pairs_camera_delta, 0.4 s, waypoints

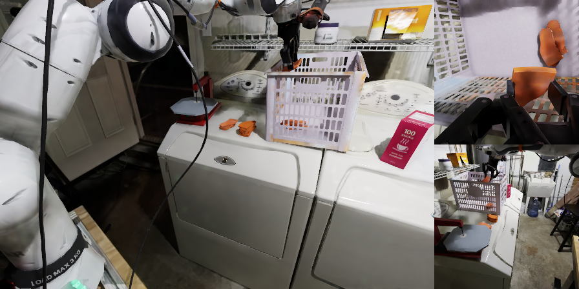R 280 -302 787, 35 61 71, -46 77 -44, 44. Camera 449, -4 -85 -52

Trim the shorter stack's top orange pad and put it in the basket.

position x=+28 y=+100 z=+68 rotation rx=-7.9 ry=-14.6 rz=-9.6 grip=-39
